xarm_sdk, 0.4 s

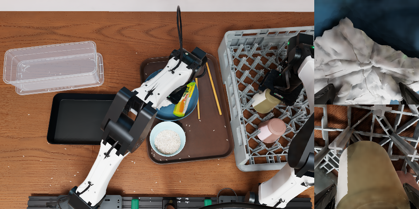R 341 -330 115, -1 0 -100, -56 -83 0, 64. L 381 24 51, 10 33 -94, -47 -81 -34, 61. Camera 26 39 914, 34 0 -94, 0 -100 0
right.set_servo_cartesian([341.0, -330.1, 115.4, 179.8, 0.5, -34.0])
right.set_gripper_position(597)
left.set_servo_cartesian([380.6, 24.0, 51.1, -160.4, 4.0, -28.7])
left.set_gripper_position(563)

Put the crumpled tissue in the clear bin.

right.set_servo_cartesian([341.8, -330.3, 113.2, 179.8, 0.3, -34.0])
right.set_gripper_position(214)
left.set_servo_cartesian([381.4, 24.1, 51.0, -160.4, 4.0, -28.7])
left.set_gripper_position(556)
